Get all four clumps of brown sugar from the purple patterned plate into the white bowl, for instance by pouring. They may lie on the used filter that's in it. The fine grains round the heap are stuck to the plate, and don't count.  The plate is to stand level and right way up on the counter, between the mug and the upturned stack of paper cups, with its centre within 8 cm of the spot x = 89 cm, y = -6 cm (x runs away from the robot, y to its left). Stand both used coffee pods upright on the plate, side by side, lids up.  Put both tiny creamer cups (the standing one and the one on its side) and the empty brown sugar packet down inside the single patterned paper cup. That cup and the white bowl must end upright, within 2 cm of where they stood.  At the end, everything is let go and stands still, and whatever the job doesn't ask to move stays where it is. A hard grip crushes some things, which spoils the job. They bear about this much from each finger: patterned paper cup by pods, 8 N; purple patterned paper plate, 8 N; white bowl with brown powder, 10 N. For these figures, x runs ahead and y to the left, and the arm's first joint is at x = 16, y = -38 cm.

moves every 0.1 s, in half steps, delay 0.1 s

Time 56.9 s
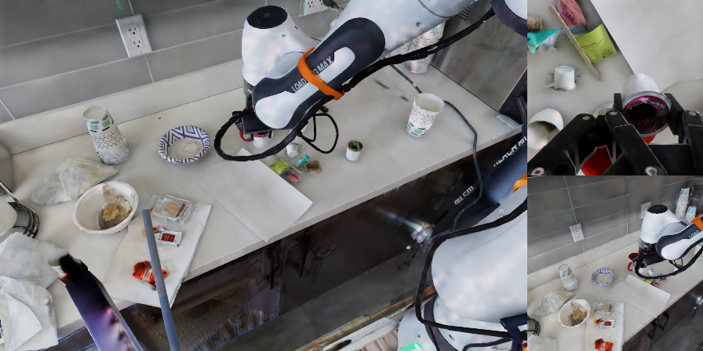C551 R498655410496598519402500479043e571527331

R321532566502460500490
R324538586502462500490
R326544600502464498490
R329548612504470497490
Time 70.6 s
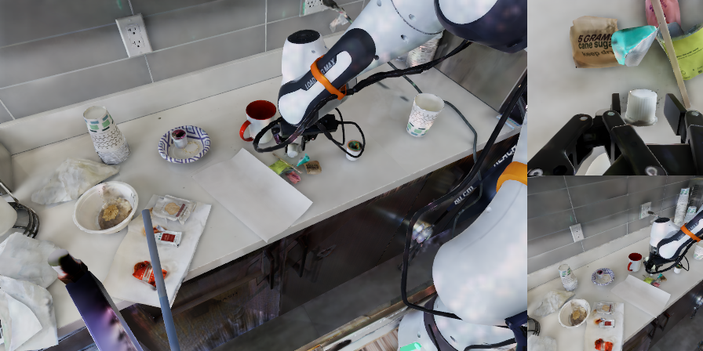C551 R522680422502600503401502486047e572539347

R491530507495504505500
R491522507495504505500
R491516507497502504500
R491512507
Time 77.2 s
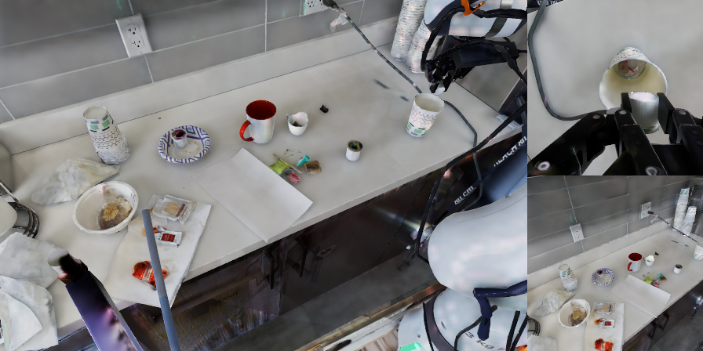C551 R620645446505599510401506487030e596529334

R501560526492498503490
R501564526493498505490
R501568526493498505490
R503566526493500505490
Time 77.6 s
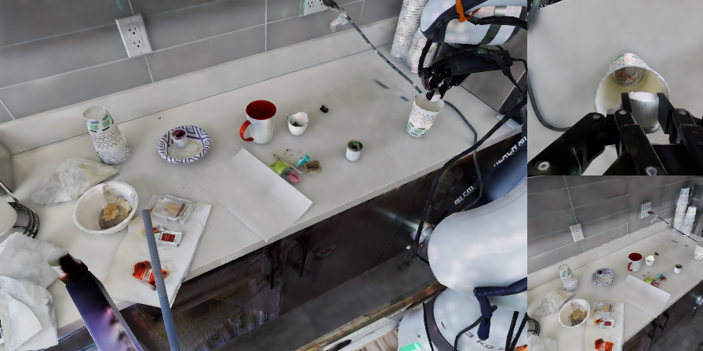C551 R620651446504600507401505487030e597531338

R505562526492500503490
R505556526494500503490
R505552524
R505550522494500503490
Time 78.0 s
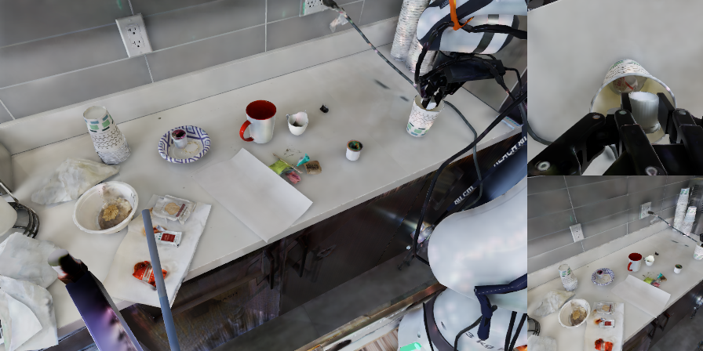C551 R619659446502600503401502486030e598535343

R505548522
R505546524
R503544522496500503490
R503534522
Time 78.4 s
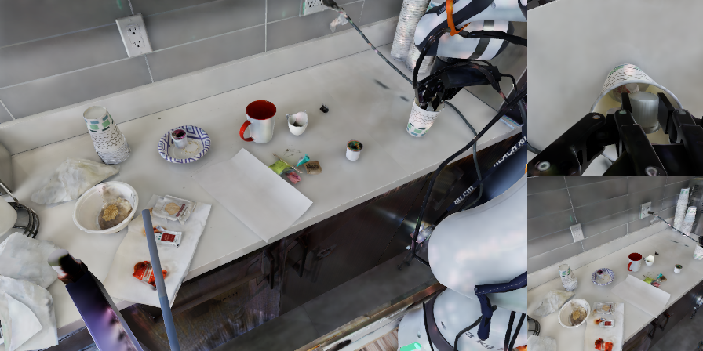C551 R620664446501600501401501487030e599537346

R503526522
R505520522
R505516522
R504516518
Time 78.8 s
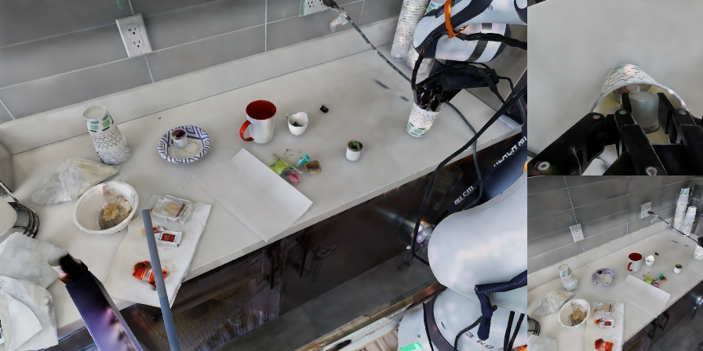C551 R620666447500600501401500487030e600539347

R502512512
R501508504498500500514
R500502500498500500506
R499496496498500500506
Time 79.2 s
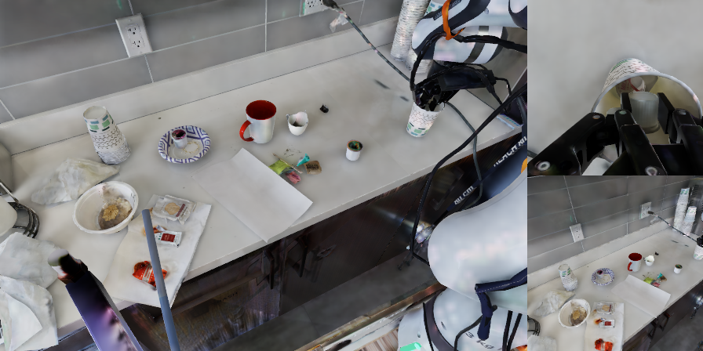C551 R620668450500600501401500487032e600541350

R499494494
R499494494
R499496494
R499496494
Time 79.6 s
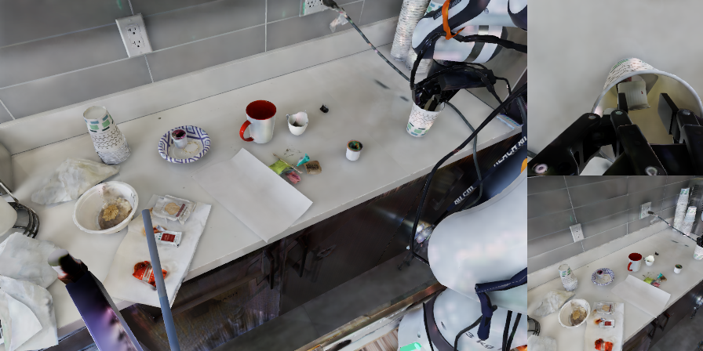C551 R620668450500600500401500487035e600541350

R499496494
R499496496
R499496496
R499496496
R499496496
R499496496
R499498496
R499500496
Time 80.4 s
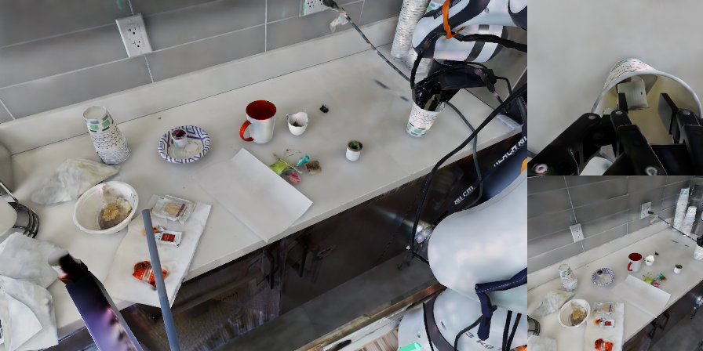C551 R620668450500600500401500487035e600541350

R497500496
R497502496
R497500496
hold
hold
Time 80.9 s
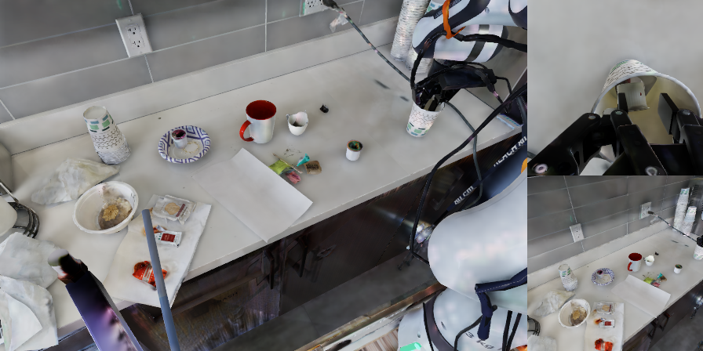C551 R620668449500600500401500487035e600541349

hold
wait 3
R502492502
R502482502504500499500
R500452502508500497500
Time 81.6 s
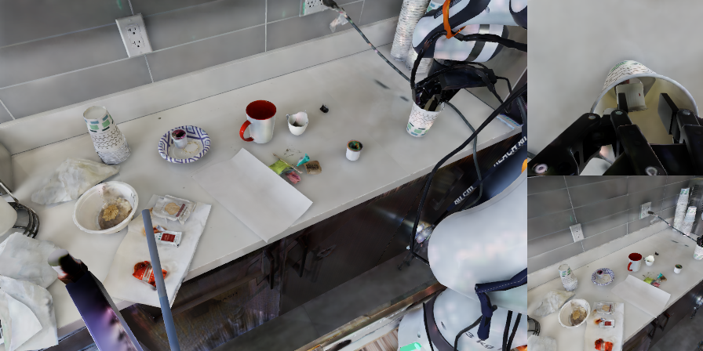C551 R620667449500600500401500487035e600540349

R496426499510500497500
R470398484512496496536
R443380467512494496536
R403402442512488498534
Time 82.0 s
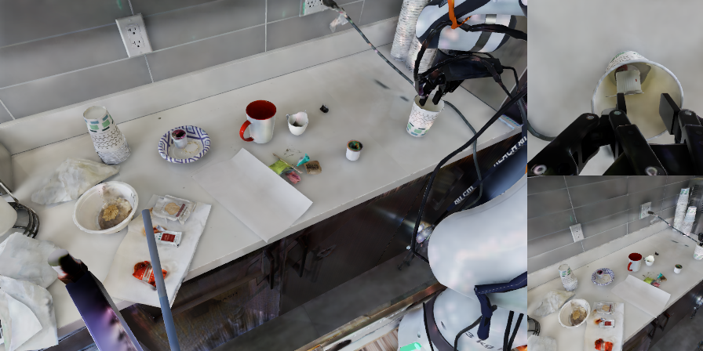C551 R619657450501600504401502486042e598536343

R373430422512484500524
R353464409514480502516
R348486405516476502507
R350504405519474504500
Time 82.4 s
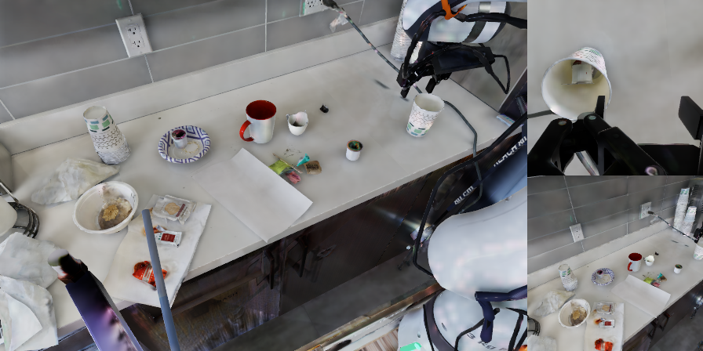C551 R601646441500600510403503477071e591526330

R354512407521474503500
R366538415521476503500
R377558422521476503500
R405580442516482502500
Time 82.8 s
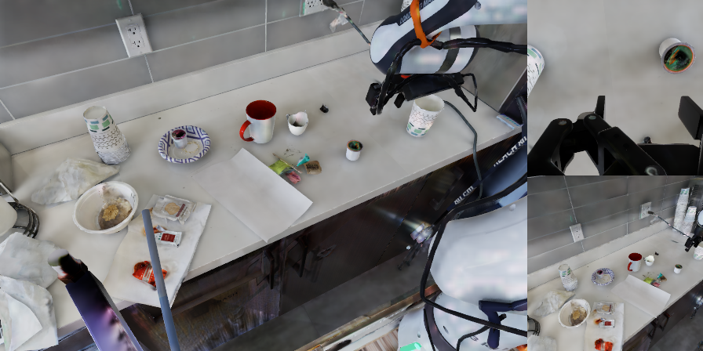C551 R580649429498599517406504465071e586522320

R432592461512488502500
R459576483508496501500
R474564501506500501500
R484540514
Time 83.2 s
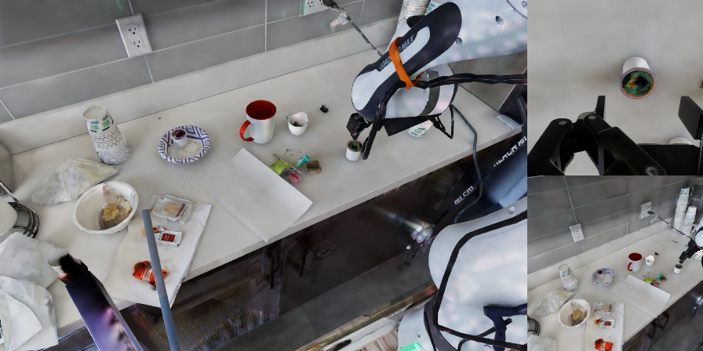C551 R568661419495597522410506457071e583522320

R490522519
R495510521
R495504521
R495504521
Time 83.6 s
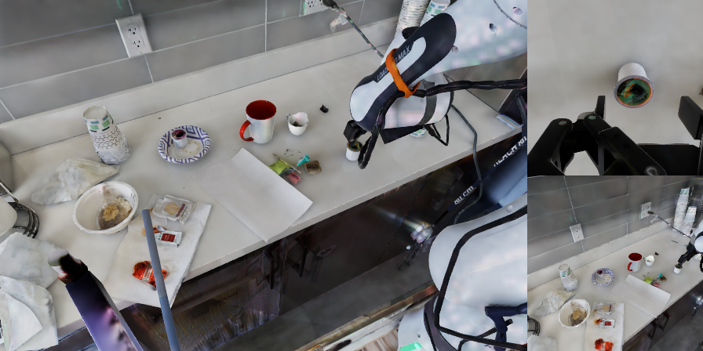C551 R567665418495597523410505457071e584523324

R495504521
R494504519
R496504517
R496504513
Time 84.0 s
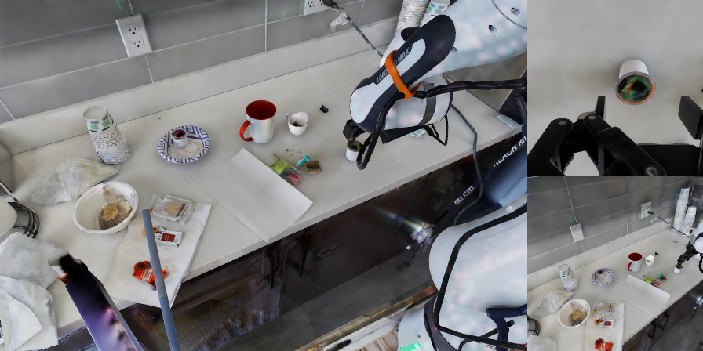C551 R566665419495597524410506458071e583523324

R499502508
R499500504
hold
hold
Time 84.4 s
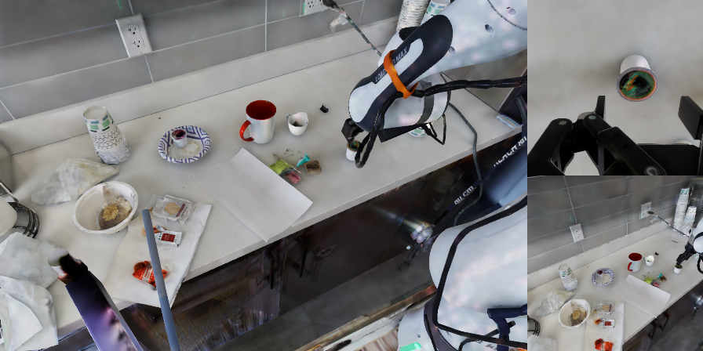C551 R566666421495597524409506458071e584524326

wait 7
R500514498496500501500
R500528500
R499548504490500503500
R497564508488502504500
R496564515488502504500
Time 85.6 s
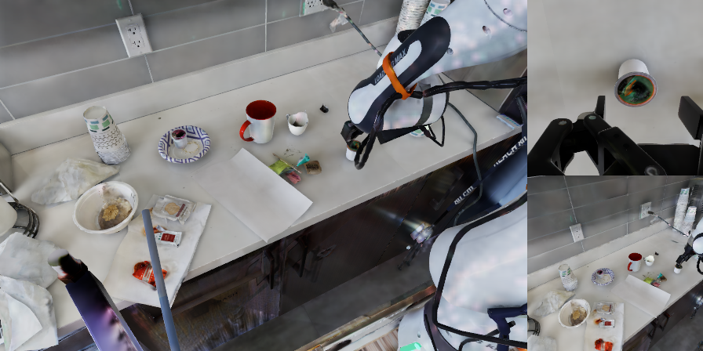C551 R566669420495597523409505458071e584525328

R498558516490502503500
R498550516492502503500
R498542514494502503500
R498538514494502503500
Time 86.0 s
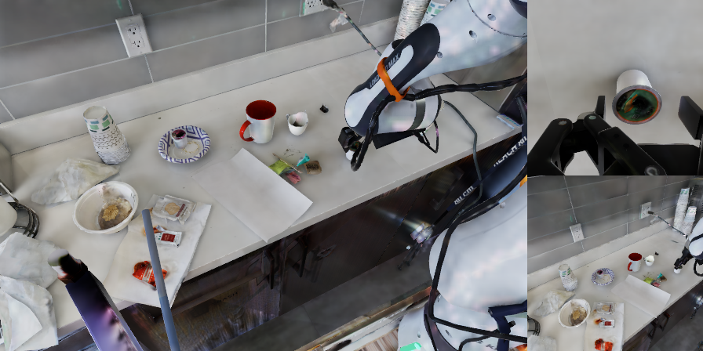C551 R565676421494598518409502459071e584529335

R498534514
R498526512
R499518510
R499512508
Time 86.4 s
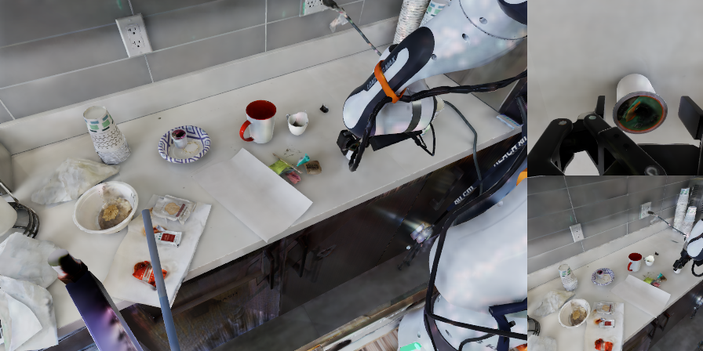C551 R565680422493598516409501459071e585531339

R499508506
R501506506
R501506506
R501506506
R499504504
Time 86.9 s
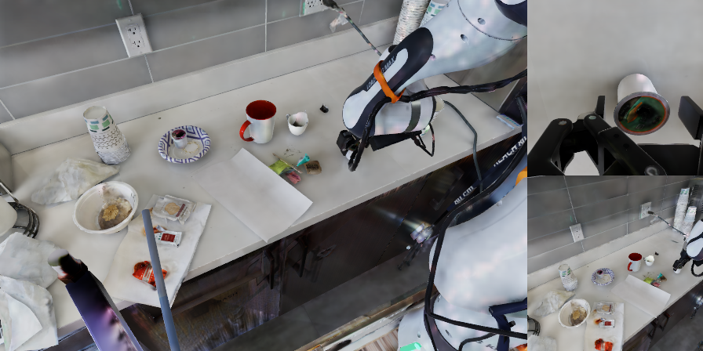C551 R565680422493598516409500459071e585531340

R498504502500500500460
R498502502500500500460
R498500500500500500460
R500498500500500500460
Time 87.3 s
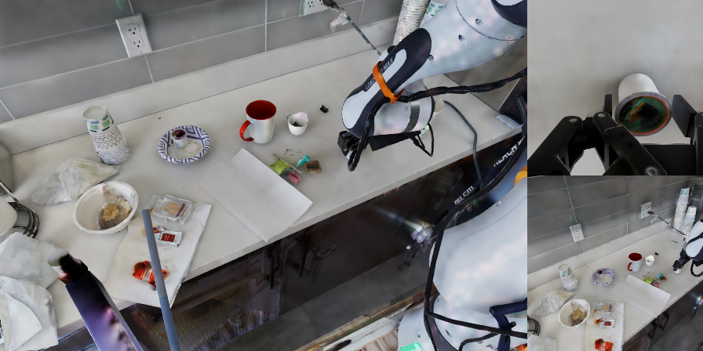C551 R565681423493598516409500459055e584532341

R500498500500500502460
R502500498500500500460
R501500496500500500460
R501500496500498500460
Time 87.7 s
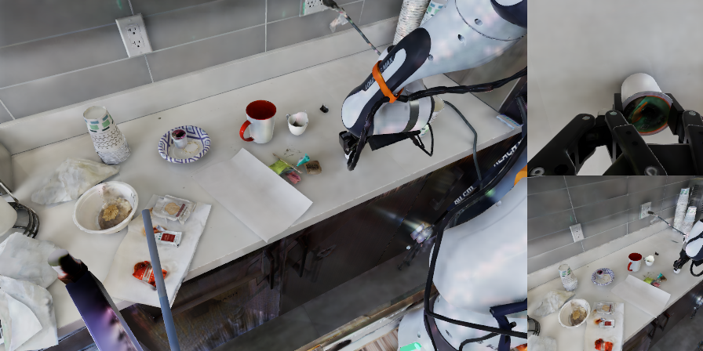C551 R565681423493598516409500459043e584532341

hold
hold
hold
hold
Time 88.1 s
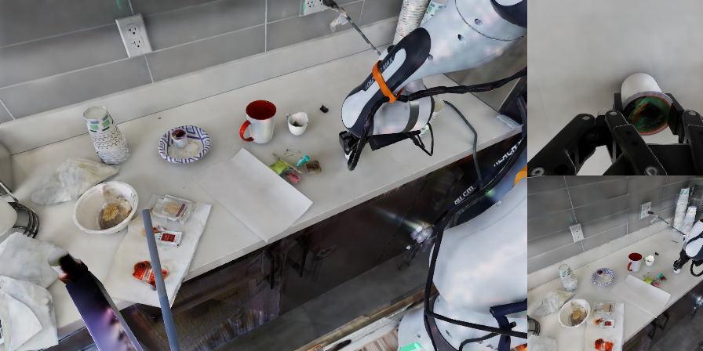C551 R565681423493598516409500459043e584532341

hold
hold
hold
hold
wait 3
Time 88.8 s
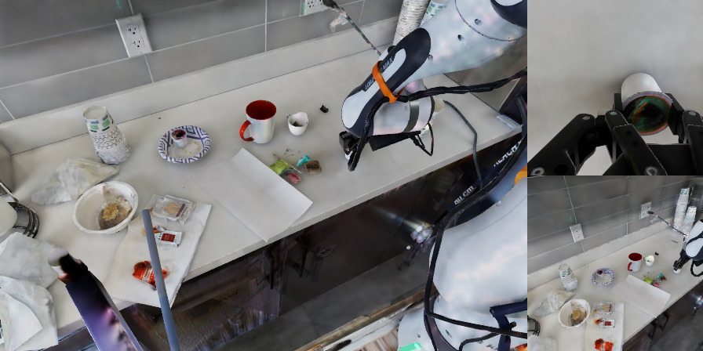C551 R565681423493598516409500459043e584532341

hold
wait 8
R498482500502500500490
R498466500504500499490
R490422501
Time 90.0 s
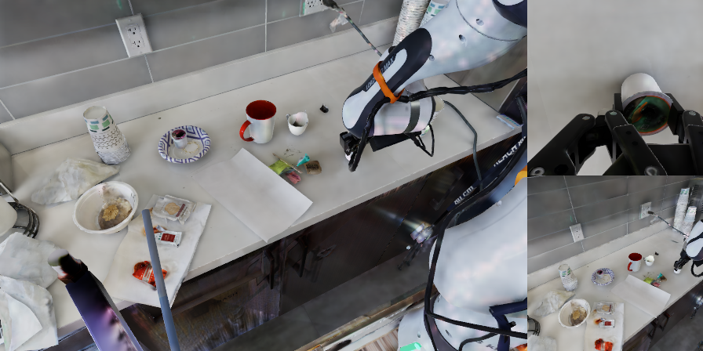C551 R565681422493598516409500459043e584531339

R480380505508500499490
R441370498506498499490
R406378488
R368414481500498500490
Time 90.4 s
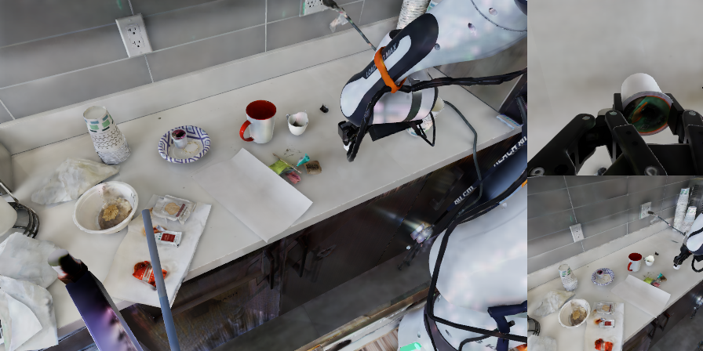C551 R562672423492598518409501458043e584527333

R346450478
R338474479496500501490
R339486487498498500490
R340490499500496498490
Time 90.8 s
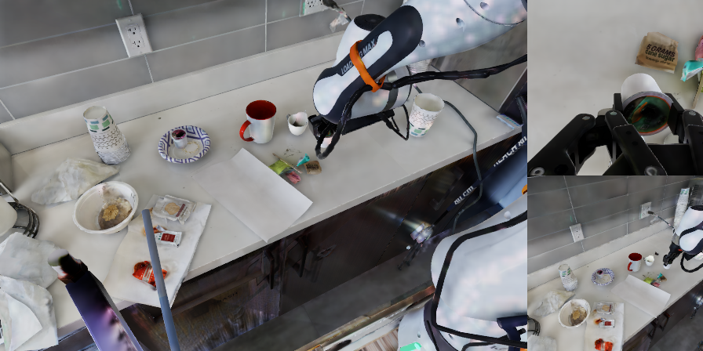C551 R541662418491598518410500456043e578524325

R338494508
R334498512502496498490
R331502517502496500490
R330504523502496500490
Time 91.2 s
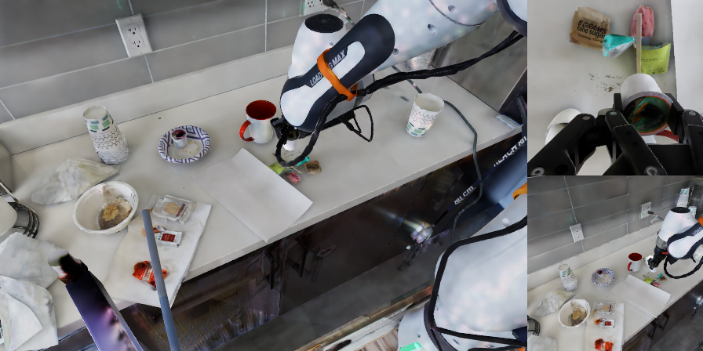C551 R515660413490598517412499452043e572525327

R328506529502496500490
R327508535504496499490
R326508541504496497490
R327512549504498497490
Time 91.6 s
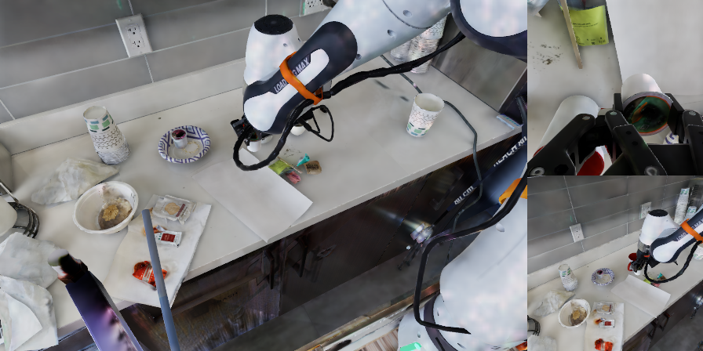C551 R490660412487598517415498448043e564530332

R326514556506498497490
R327516564506498497490
R327518568505500495490
R343522565505502495490
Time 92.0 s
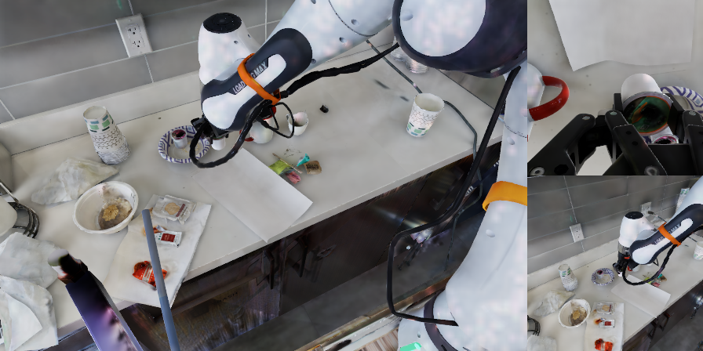C551 R466660414486598516417497445043e554538339

R357522566505504495490
R395526558507504495490
R426528552507504495490
R457522544507506495490
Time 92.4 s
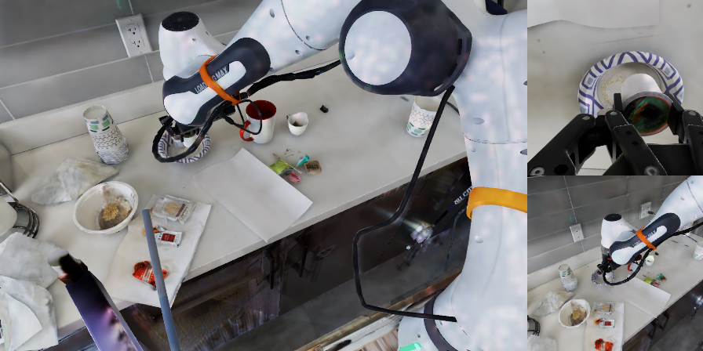C551 R448663417486598516417497444043e544549344

R477514537507506495490
R486506532507506495490
R490500528507504495490
R491500525507504495490
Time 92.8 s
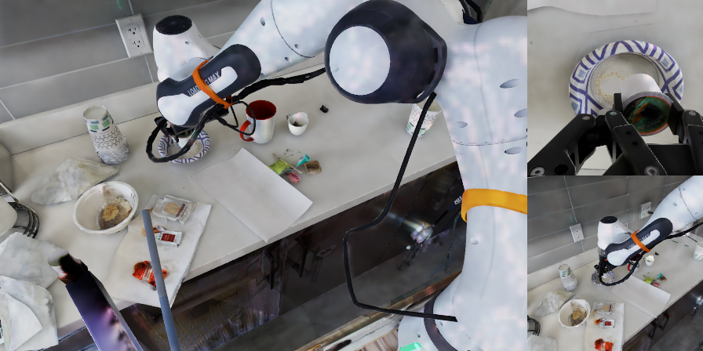C551 R445665420485598516417497444043e541553346

R493500523507504495490
R492502519505504495490
R492502513
R495502509
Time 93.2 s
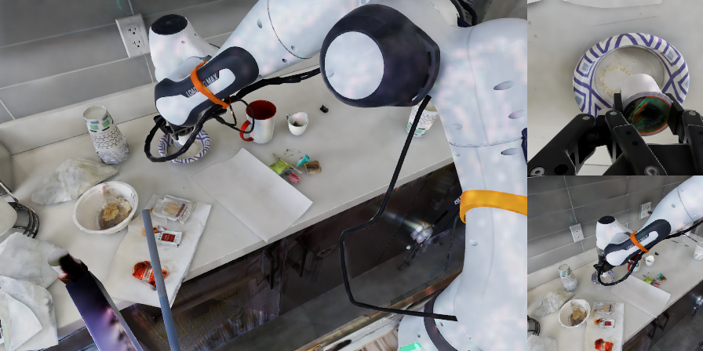C551 R444665422488598518416500445043e540555346

R497500504
hold
hold
R504498497
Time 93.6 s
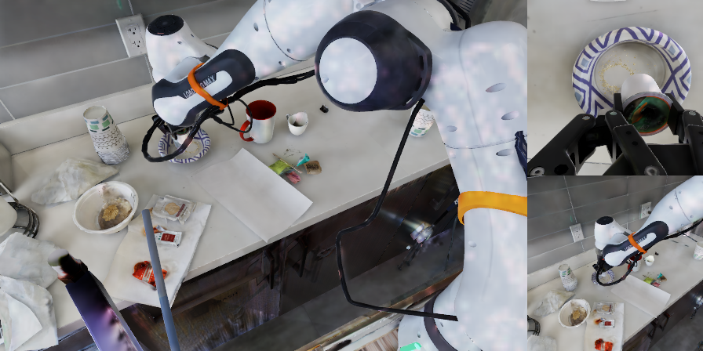C551 R443665423488598519416500446043e539556346

R504498497
R504500497
R504500497
R504500497
R504500497
R504500497
R502510500
R500522500
R500538500498500498490
R498552500496502499490
R496558501
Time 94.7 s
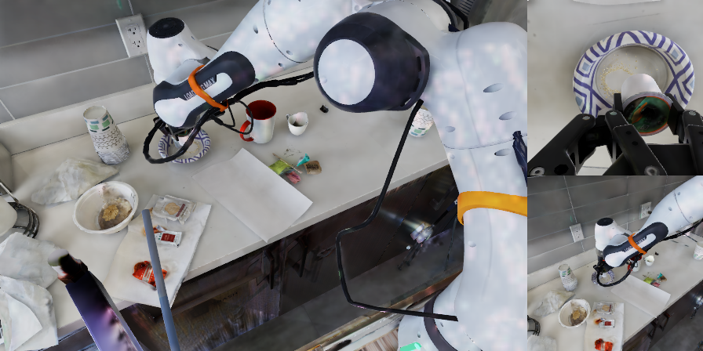C551 R444668422489598518416501446043e539557346

R492558503496502501490
R489548506
R485538508498502502490
R481528509
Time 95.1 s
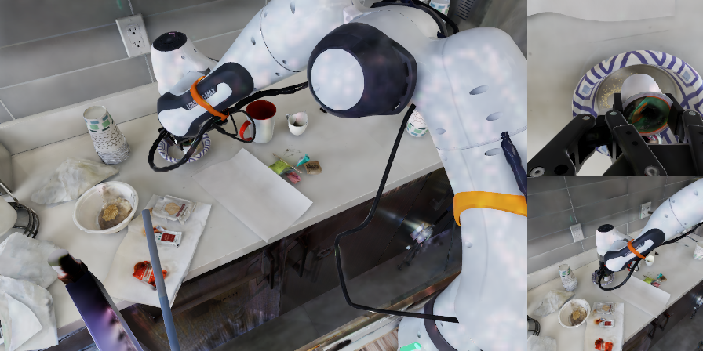C551 R446676421492598515416501446043e538561348

R481522509
R483520508
R483520506500500502490
R483514508
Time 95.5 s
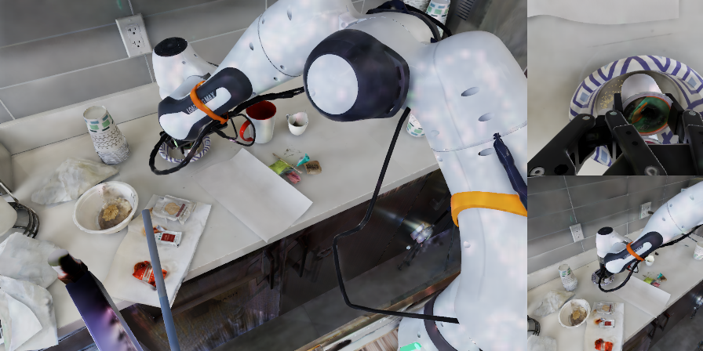C551 R446679421492599514415501447043e537563349

R483510508
R485506508
R487504506
R487504506
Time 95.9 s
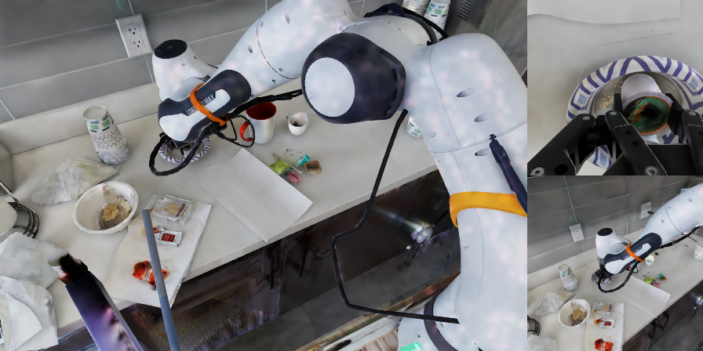C551 R445680422492599514415501447043e536564349

R488504504
R490504503
R494502501
R496500501498500502528
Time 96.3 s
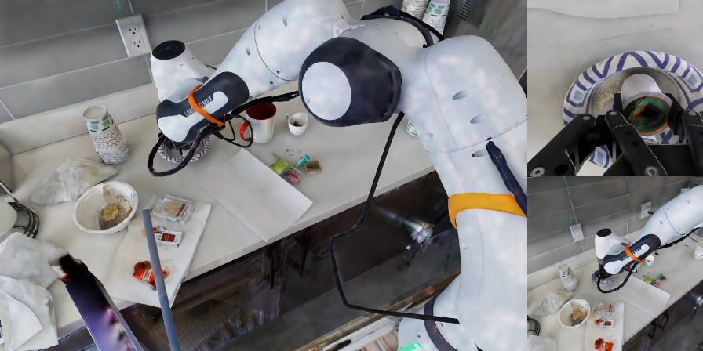C551 R444680422492599515416501446043e536565349

R498500500498500502528
R500498500498500502528
R500500498498500502521
R502500498498500502513
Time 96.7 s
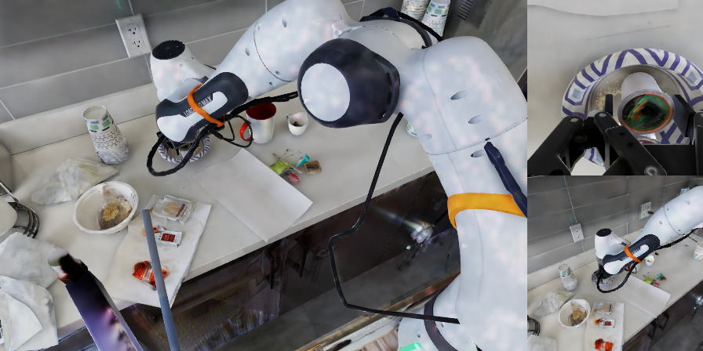C551 R443680423492598515415501447058e535566349

hold
hold
hold
hold
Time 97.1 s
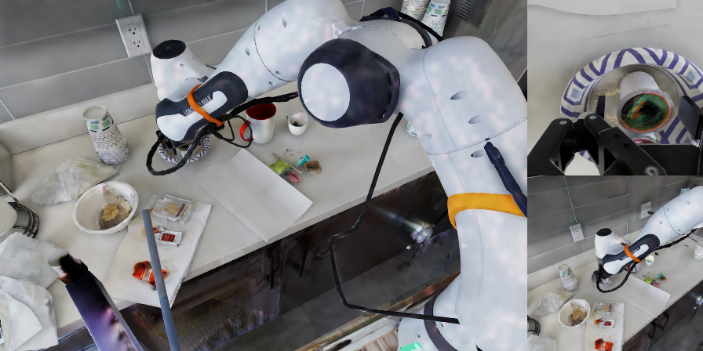C551 R443680423491598515415500447071e535566349

R504500497
R501502496
R501500496
R501500496
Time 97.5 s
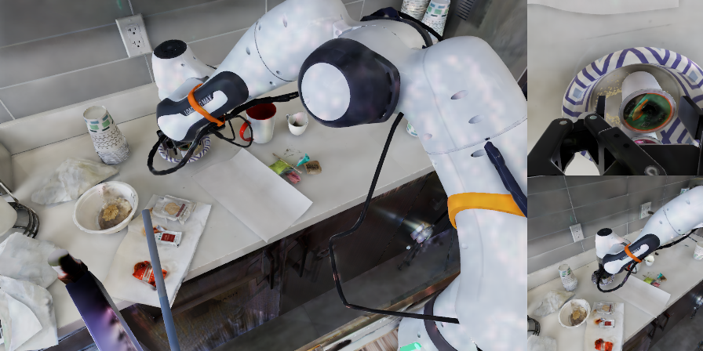C551 R444681423491598515415500447071e536566349

hold
hold
hold
R500496498
R500496498
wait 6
R502488500
R502480500502500500500
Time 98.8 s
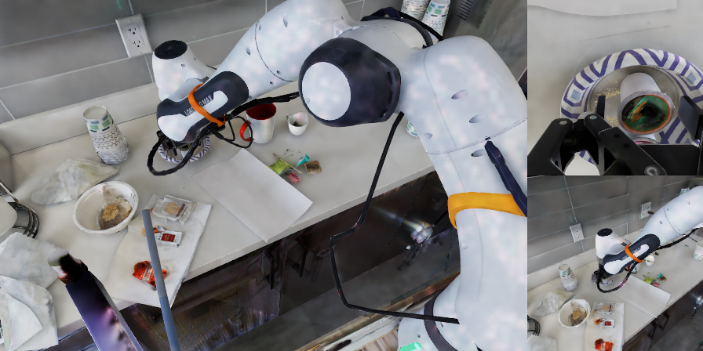C551 R443681423490598514415499447071e536565349

R508454499504500501500
R514434496506498501500
R537400493500508502461
R559376490494518503461
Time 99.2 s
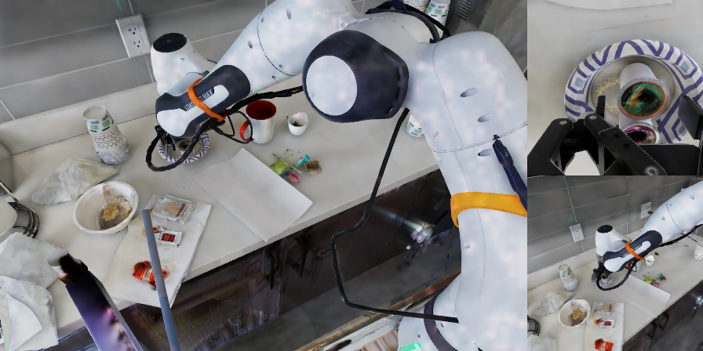C551 R443676423489598516416499447071e537563349

R595378483485536506463
R622392478479552507473
R635424472473564508482
R639452467471568508492
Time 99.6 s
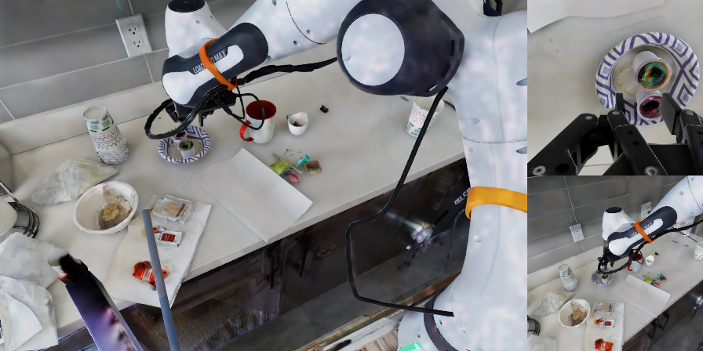C551 R454657424486598512408491462036e546548344

R633476466471570510500
R625488467471572510500
R615494468471572512500
R607494473473572512500
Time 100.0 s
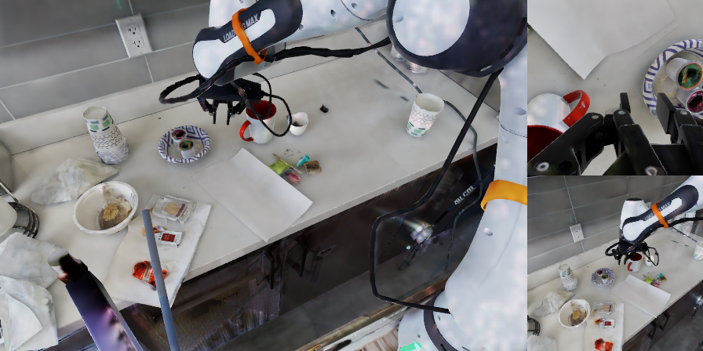C551 R471653422483599503402484492032e556539341

R602494478475572511500
R598492481475572511500
R597492483478572513500
R599492485478574513500
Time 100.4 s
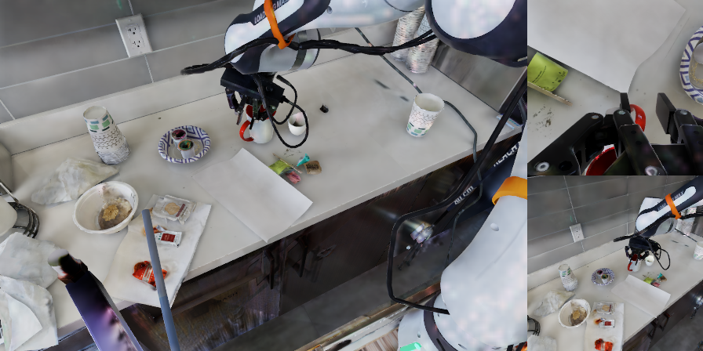C551 R489653418475597495408478534032e564532336

R601492486477574511500
R601492486475574511500
R603492486475572511500
R605494488476572513500
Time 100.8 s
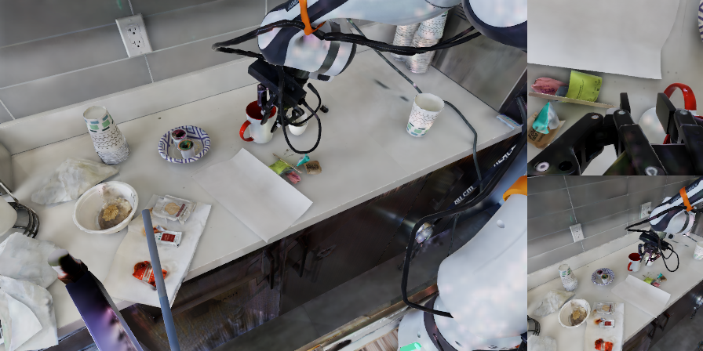C551 R505653417466594493428479566032e571528332

R611502487477572511500
R616510489475572511500
R619534488477570511500
R622554490477568511500
